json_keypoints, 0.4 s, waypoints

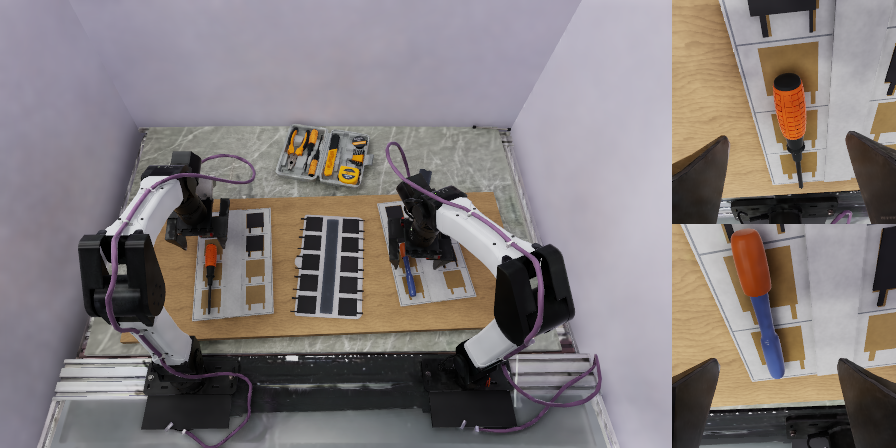R 245 -204 78, 13 -3 -99, -3 -100 2, 88. L 298 304 85, 13 -1 -99, 3 -100 1, 88. Camera -164 10 964, 50 -2 -86, -1 -100 2
{"right": {"points": [229.2, -201.1, 196.9, 246.5, -150.1, 76.7, 243.5, -258.5, 79.3]}, "left": {"points": [282.9, 305.3, 203.9, 299.7, 249.8, 85.7, 296.5, 358.2, 84.1]}}

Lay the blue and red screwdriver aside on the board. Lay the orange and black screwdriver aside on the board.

{"right": {"points": [230.8, -197.8, 180.4, 222.8, -145.1, 60.0, 232.6, -253.1, 60.9]}, "left": {"points": [286.8, 294.8, 186.6, 289.3, 241.2, 66.3, 275.4, 348.7, 67.0]}}
